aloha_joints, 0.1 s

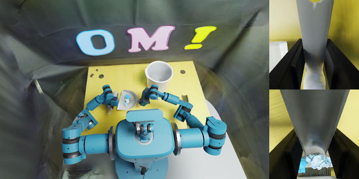R joints 145 -96 26 85 49 -90 -1, 441 -20 72, 9 34 -94, -97 25 0, 25. L joints -120 -85 144 -112 -37 125 122, 401 245 75, -7 2 -100, 22 98 0, 19. Camera -198 39 1359, 51 -1 -86, -5 -100 -2
[-2.102, -1.492, 2.520, -1.952, -0.638, 2.188, 2.134, 0.27, 2.523, -1.675, 0.451, 1.478, 0.862, -1.572, -0.014, 0.35]

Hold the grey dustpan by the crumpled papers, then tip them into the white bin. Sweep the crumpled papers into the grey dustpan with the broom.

[-2.095, -1.488, 2.519, -1.935, -0.638, 2.173, 2.147, 0.75, 2.523, -1.669, 0.466, 1.504, 0.858, -1.581, 0.008, 0.00]
